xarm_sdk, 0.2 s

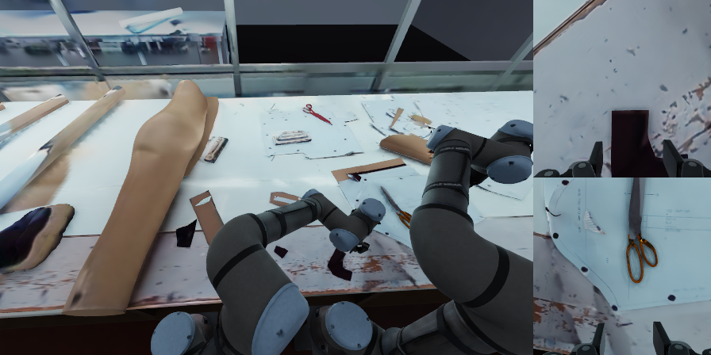R 372 -721 302, 0 0 -100, 21 -98 0, 45. L 279 -362 80, 0 0 -100, -61 -80 0, 56. Camera -57 -1 961, 64 -4 -77, -6 -100 1
right.set_servo_cartesian([372.1, -720.9, 301.7, 180.0, 0.2, 12.1])
right.set_gripper_position(437)
left.set_servo_cartesian([279.1, -362.3, 80.2, 179.9, 0.0, -37.2])
left.set_gripper_position(545)

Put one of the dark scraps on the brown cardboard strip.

right.set_servo_cartesian([372.1, -721.0, 301.8, 180.0, 0.3, 12.2])
left.set_servo_cartesian([277.8, -363.1, 77.6, 179.9, 0.0, -37.1])
left.set_gripper_position(540)
